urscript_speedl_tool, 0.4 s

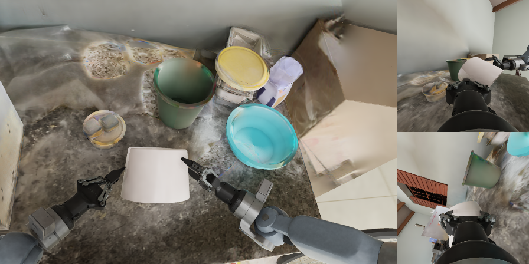R 137 717 327, -82 10 56, 24 95 18, 103. L -18 728 295, 64 11 76, 76 2 -65, 0. Camera 857, 21 84 50, 97 -25 0

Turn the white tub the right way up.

speedl(in_tool([0.003, 0.022, 0.008, -0.13, 0.14, 0.15]), a=5) # right
rq_move(7) # right
speedl(in_tool([-0.024, -0.008, 0.000, 0.00, 0.00, -0.01]), a=5) # left
rq_move(254) # left
